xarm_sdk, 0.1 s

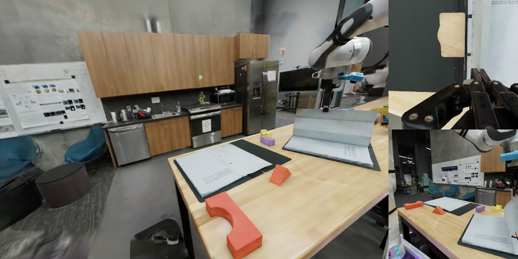R 354 -477 188, 1 -9 -100, -15 99 -9, 1. Camera 152 499 369, 81 -51 -30, -56 -82 -10
arm.set_servo_cartesian([354.4, -476.8, 187.7, -174.8, -0.3, -171.6])
arm.set_gripper_position(13)

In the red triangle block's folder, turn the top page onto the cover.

arm.set_servo_cartesian([363.8, -478.1, 185.8, -179.3, -0.1, -169.9])
arm.set_gripper_position(1)
